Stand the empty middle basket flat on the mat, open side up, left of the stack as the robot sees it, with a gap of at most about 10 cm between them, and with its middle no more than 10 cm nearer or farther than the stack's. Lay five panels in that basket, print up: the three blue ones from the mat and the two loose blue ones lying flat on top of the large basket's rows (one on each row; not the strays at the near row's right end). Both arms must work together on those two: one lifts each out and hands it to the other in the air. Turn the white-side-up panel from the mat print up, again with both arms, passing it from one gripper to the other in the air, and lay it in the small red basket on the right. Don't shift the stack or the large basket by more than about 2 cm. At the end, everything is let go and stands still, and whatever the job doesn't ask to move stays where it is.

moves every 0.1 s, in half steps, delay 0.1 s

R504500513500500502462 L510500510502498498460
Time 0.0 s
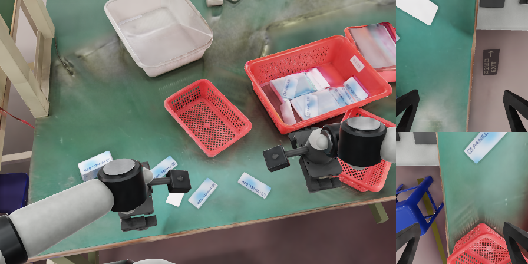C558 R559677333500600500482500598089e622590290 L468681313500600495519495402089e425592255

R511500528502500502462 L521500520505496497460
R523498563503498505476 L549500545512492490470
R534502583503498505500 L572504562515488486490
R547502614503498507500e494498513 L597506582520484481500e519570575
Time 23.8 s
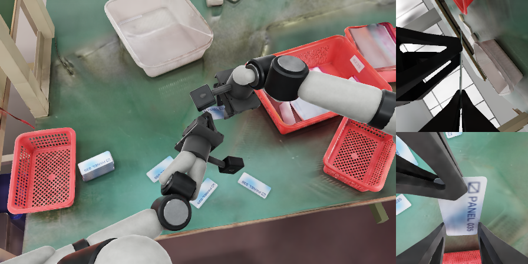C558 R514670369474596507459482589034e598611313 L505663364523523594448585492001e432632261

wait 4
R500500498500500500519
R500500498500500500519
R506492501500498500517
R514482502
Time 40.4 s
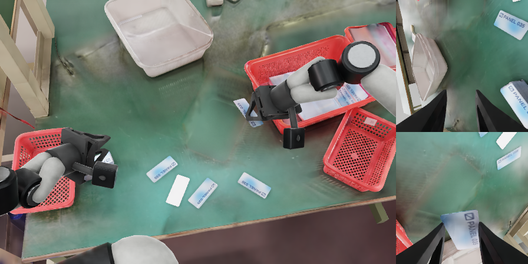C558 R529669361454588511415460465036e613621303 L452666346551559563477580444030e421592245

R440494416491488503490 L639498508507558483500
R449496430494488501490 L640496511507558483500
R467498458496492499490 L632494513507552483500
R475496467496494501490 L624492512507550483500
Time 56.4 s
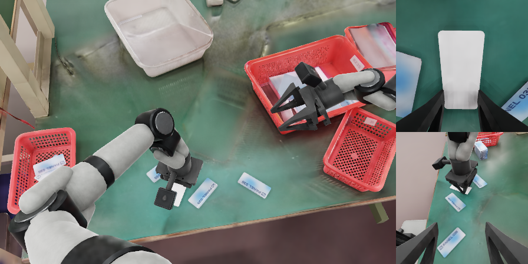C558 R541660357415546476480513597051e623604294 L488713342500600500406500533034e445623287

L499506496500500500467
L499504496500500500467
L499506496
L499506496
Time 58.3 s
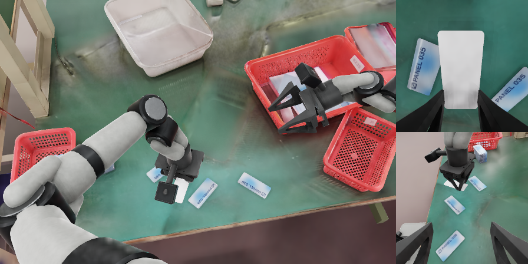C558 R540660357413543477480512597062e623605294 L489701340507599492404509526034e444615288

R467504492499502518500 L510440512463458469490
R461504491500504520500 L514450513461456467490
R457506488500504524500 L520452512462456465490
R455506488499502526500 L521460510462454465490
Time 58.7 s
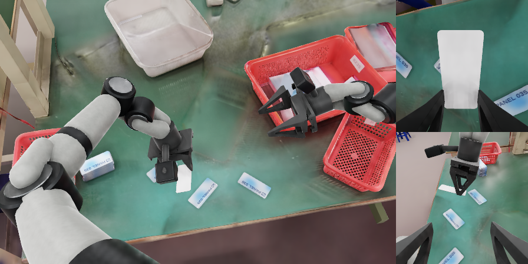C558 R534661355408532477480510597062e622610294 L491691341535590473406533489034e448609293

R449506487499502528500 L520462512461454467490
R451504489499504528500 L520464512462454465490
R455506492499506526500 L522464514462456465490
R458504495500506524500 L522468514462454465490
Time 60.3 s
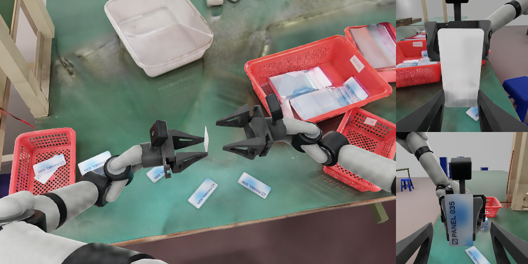C558 R510662349403487480480500598062e611637295 L503672347598501518518501402034e438614279

L497494506
L499496504
L500494502
L500494502
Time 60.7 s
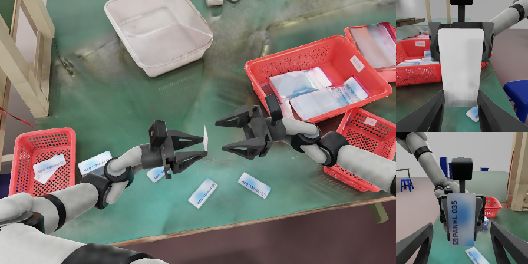C558 R510662348403486480480500598062e611637295 L503671347598500520520500402034e437614278

L500496502
L499496504
L499496504
L500496502
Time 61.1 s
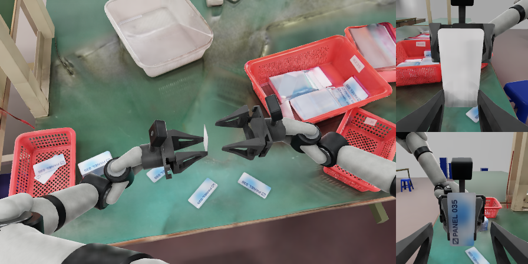C558 R510662348403486480480499598062e611637295 L503671347598500520520499402034e437614278

hold
R490498498
R480498497
R463494493
R449490489498500500500
R455492488
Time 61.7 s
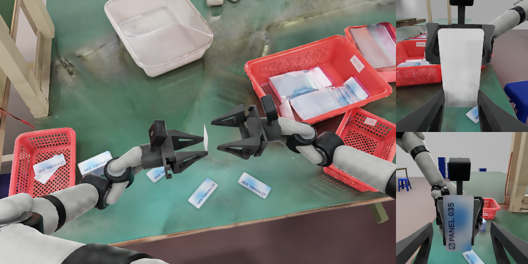C558 R506662349403486481481499598062e609638295 L503671347598500520520499402034e437614278

R466488488
R482492497498500500460
R491496496498500500460
R495498495498500500460
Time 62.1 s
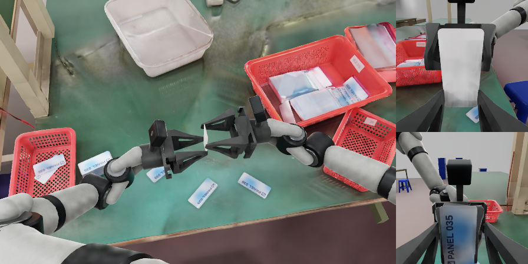C558 R501661347403486481481500598041e608639296 L503671347598500521521499402034e437614278

R496496497500500500467
R496496497500500500467
R496496497500500500467
R496496497
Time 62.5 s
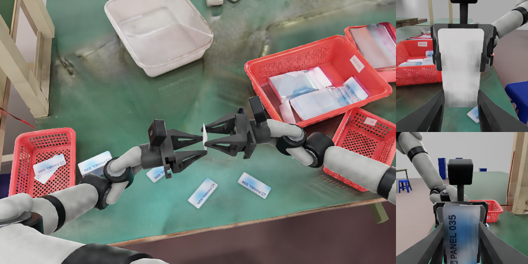C558 R501661347403486481481500598034e608639296 L503671347598500521521499402034e437614278

R496496499
R498498500
R498498500
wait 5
L500500500502502500519
L500500500502502500519
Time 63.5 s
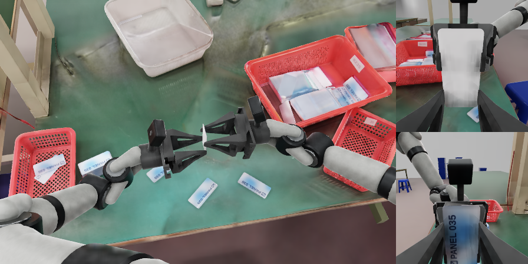C558 R501661347403486482481500598034e608639296 L503671347598500521521499402035e437614278

L492502497500502502517
R504504501 L482500501
R518508503 L460500497
R530508505 L440500495
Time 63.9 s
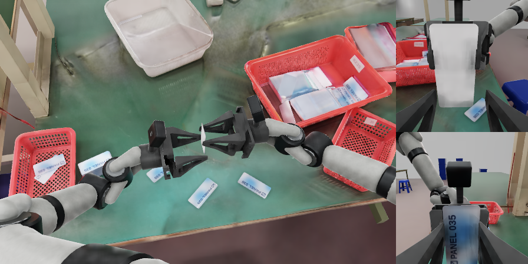C558 R500660347403486481481500598034e608639296 L502671346598500518518500402051e436613278

R563514511499500496490 L430512496494492509509
R591516516 L430522496488488520509
R625524528496510477490 L442530504482484535506
R641536529491518458490 L452526516482482546500
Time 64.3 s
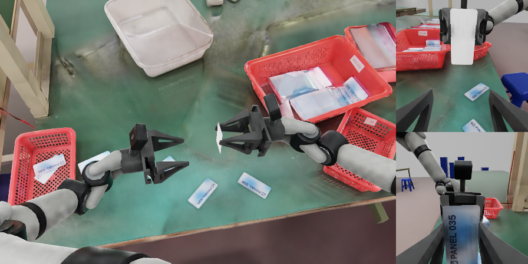C558 R512662348403489481480501598034e613634294 L491675344597510522523495403059e434609274

R647536528488524441490 L468522523481484549500
R643526531490528433490 L474522522479484549500
R639526527488528431490 L478524522479482551500
R643528527488528429490 L478526522481482551500
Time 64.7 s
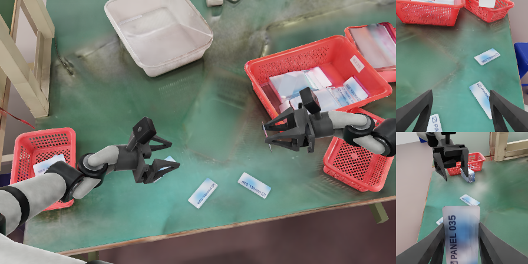C558 R539669354404527496499513599034e625612289 L484682347584546528537489408060e434596273

R643528527488528429490 L482524521481484551500
R639524527490528429490 L484526520479484551500
R639524527490528431490 L484528520477484551500
R638524524490526431490 L486530522477484549500
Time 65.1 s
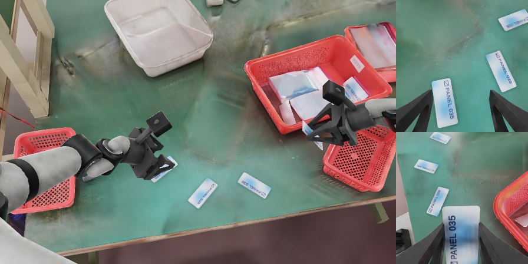C558 R567676359428570507526517595034e628594284 L479689349558577526551490415060e439587277

R636526524490526433490 L489534518479486547500
R634524526490526433490 L487540518480484545500
R613554526492524442490 L487542518483486540500
R597580527495520450490 L493544517486488532500
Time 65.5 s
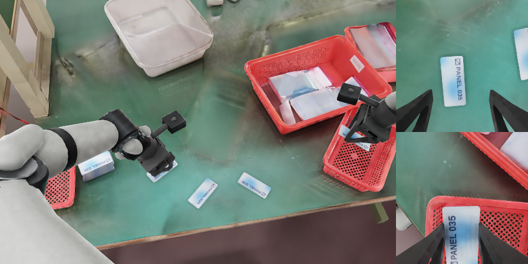C558 R594683361471595508548507587034e627592285 L476697351527595516562496422060e447587286

R550602515496512475490 L499548508491492519500
R514614500497506493490 L500550500494496509500
R500596498 L498536500
R500572500 L494524501
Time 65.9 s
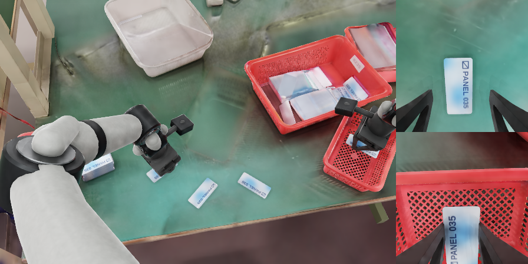C558 R604702364488599507555500583034e625603290 L476705353515598511565499424060e453592293

R503544505 L495510503
R505528507 L497504506
R505512507 L497502506
R506506503 L495500505
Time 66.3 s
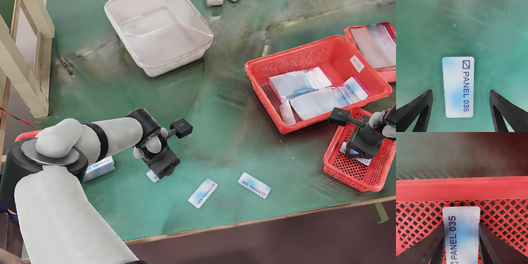C558 R603710364488599507555501583034e624609292 L476707352514598511565499424060e453594293

R508502503 L497502504
R508502503 L497502504
R506502501 L495500503
hold
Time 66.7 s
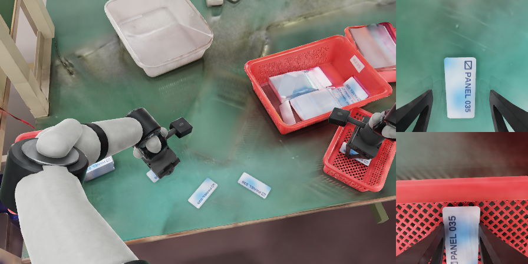C558 R603710364488599508555500583034e624610292 L476708353514598511566499425060e453595293

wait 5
L500504500
L502508498
L503512496500498500500
L503510496
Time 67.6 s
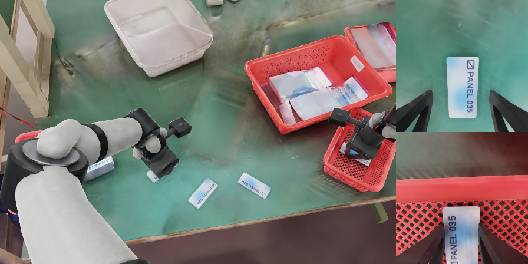C558 R604711364488599508556500583034e624610292 L475708353513598512566500425060e453595293

L504510499
L504510499
L504512499
L504510499
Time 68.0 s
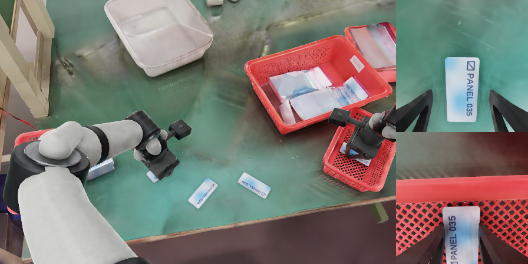C558 R604711364488599508556500583034e624610292 L475710353513598511567500426060e453596294

L504508499
L506508499
L504508501
L504506501
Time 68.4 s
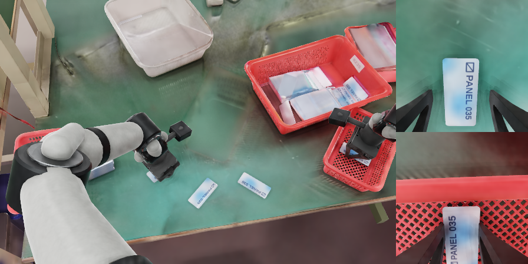C558 R604711364488599508556500583034e624610292 L475712353513599511567500426060e453598294

L504506501
L506506499
L504506499
L500500500
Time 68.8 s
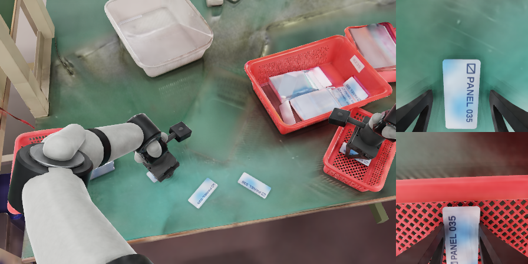C558 R604711364488599508556500583034e624610292 L475712353513599511567500426060e453598294

hold
L500498498
hold
L503496496
L501494496
L503496496
L502496500
L502502500500500500495
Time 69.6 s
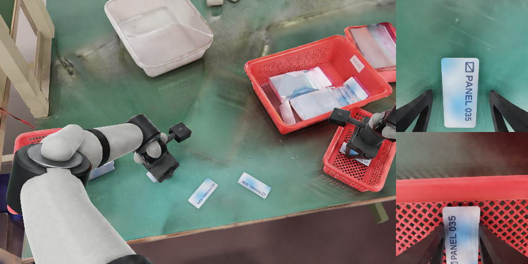C558 R604711364488599508556500583034e624610292 L475712352513598511567500426060e453598294

L502506498500498502495
L502506498500500500489
L504504499500500500492
L503502496500500500460
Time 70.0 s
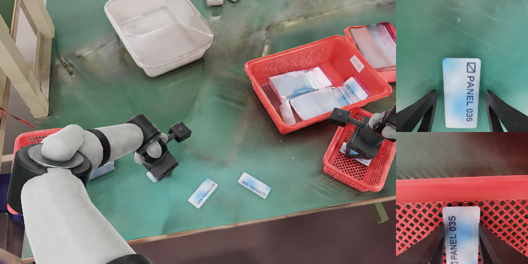C558 R604711364488599508556500583034e624610292 L475712353513599512567500426049e453598294

L503502496500500500460
L503504496498500500467
L503504496498500500467
L503504496500500500467
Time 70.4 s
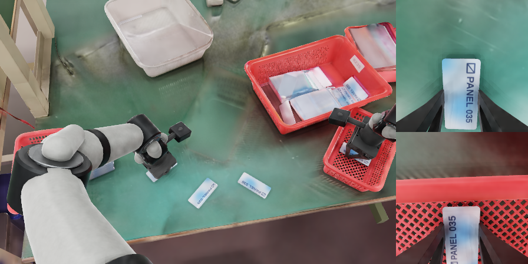C558 R604711364488599508556500583034e624610292 L475712353512599512567501426034e453598294

L502502498
L503504496
L503502496
L503502496
L501502496
L500502498
hold
R500500500500500500518 L500490498
R500500500500500500518 L503478496
R500500500500498500517 L501446496
L489414502500502500490
R500486500 L449398499502508500490
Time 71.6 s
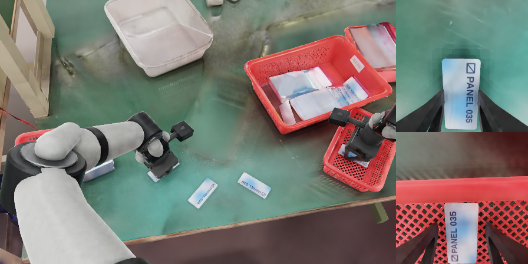C558 R603711364488599508555500583051e624610292 L476707351513599511566500425034e452594292

R500474498 L417398489500516500490
R500440498 L376428480502522502490
R494408499 L360454477502526502490
R497380504 L357470473500526502490
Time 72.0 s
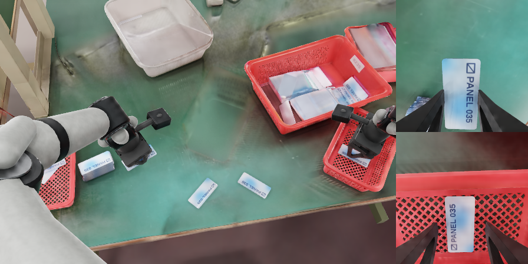C558 R604704365488599509555499583051e625605291 L460691350515598510555501417034e446581283

R502374498 L355474470500526502490
R501392494 L354470474502526500490
R499410494 L357472471500526500490
R497444491 L356482466498526502490
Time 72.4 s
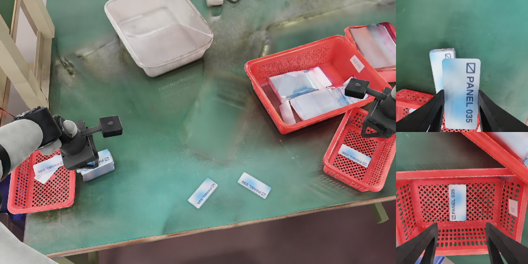C558 R604681366488599510555498584051e627592287 L432686345516598508537501407034e440579274

R495464493 L362490465498526502490
R493484493 L388532470498522500490
R493492495 L410572472496518499490
R493498493 L460606475494510499490
